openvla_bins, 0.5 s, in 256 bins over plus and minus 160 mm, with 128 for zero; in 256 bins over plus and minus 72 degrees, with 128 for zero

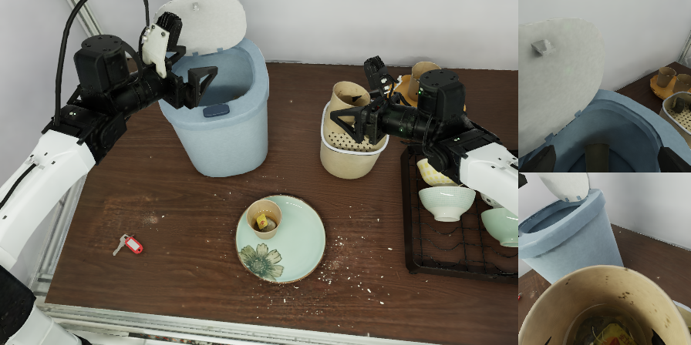R 168 -124 781, -78 -29 56, 62 -50 60, 65. L -114 -199 723, 65 -52 56, 75 56 -35, 81. Camera 862, -7 -46 -89

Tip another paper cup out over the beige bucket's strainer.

122 134 129 52 110 182 169 128 128 128 128 128 128 221
